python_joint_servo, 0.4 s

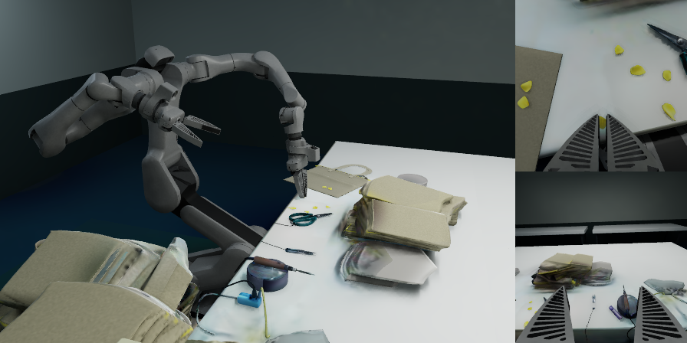R joints -136 -30 103 -167 135 -57 -37, 352 -334 385, 93 0 -38, -1 -100 -3, 119. L joints -15 43 122 -94 -144 40 43, 531 173 16, 17 -3 -98, -21 -98 -1, 11. Camera 997 -1668 808, -32 88 -34, 94 34 0
right.servo_j([-2.378, -0.527, 1.800, -2.921, 2.361, -0.999, -0.648])
right.gripper.move(0.119)
left.servo_j([-0.265, 0.750, 2.136, -1.633, -2.511, 0.702, 0.746])
left.gripper.move(0.011)

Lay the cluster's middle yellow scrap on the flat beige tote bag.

left.servo_j([-0.304, 0.791, 2.139, -1.631, -2.505, 0.759, 0.731])
left.gripper.move(0.005)
